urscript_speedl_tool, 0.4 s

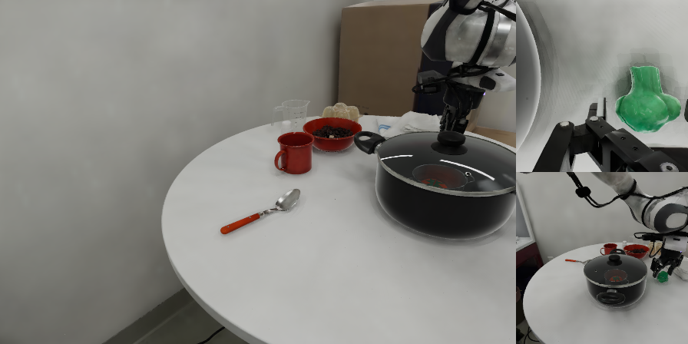R 434 386 755, -15 99 1, 32 3 95, 72. Camera 418, -3 49 87, 100 7 0

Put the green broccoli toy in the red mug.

speedl(in_tool([0.000, 0.000, 0.000, 0.00, 0.01, 0.00]), a=5)
rq_move(39)
